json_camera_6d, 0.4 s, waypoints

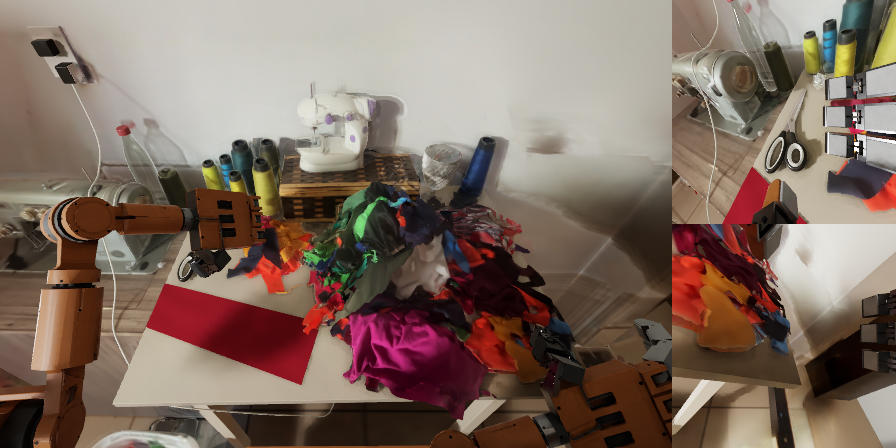R 432 223 594, -1 -9 100, -87 -48 -5, 114, tips -129 -30 147, -227 -162 111, -203 -195 108, -175 -220 96. L -305 62 752, -84 31 44, 14 -67 73, 67, tips -133 54 133, -160 131 129, -135 158 128, -108 182 117. Base. Camera 679, -1 -71 -70
{"right": {"position": [0.432, 0.223, 0.594], "rotation": [-0.485, 0.872, 0.072, -0.875, -0.483, -0.047], "gripper": 0.114, "thumb": [-0.129, -0.030, 0.147], "index": [-0.227, -0.162, 0.111], "middle": [-0.203, -0.195, 0.108], "ring": [-0.175, -0.220, 0.096]}, "left": {"position": [-0.305, 0.062, 0.752], "rotation": [-0.520, -0.680, -0.517, 0.144, -0.667, 0.731], "gripper": 0.067, "thumb": [-0.133, 0.054, 0.133], "index": [-0.160, 0.131, 0.129], "middle": [-0.135, 0.158, 0.128], "ring": [-0.108, 0.182, 0.117]}, "base": [0.000, 0.000, 0.000]}

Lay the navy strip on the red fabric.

{"right": {"position": [0.432, 0.224, 0.594], "rotation": [-0.486, 0.871, 0.072, -0.874, -0.484, -0.047], "gripper": 0.114, "thumb": [-0.129, -0.030, 0.147], "index": [-0.226, -0.162, 0.111], "middle": [-0.203, -0.194, 0.109], "ring": [-0.175, -0.220, 0.096]}, "left": {"position": [-0.259, 0.060, 0.783], "rotation": [-0.626, -0.305, -0.718, -0.213, -0.818, 0.534], "gripper": 0.060, "thumb": [-0.133, 0.056, 0.132], "index": [-0.154, 0.126, 0.129], "middle": [-0.129, 0.153, 0.128], "ring": [-0.103, 0.176, 0.117]}, "base": [0.000, 0.000, -0.001]}
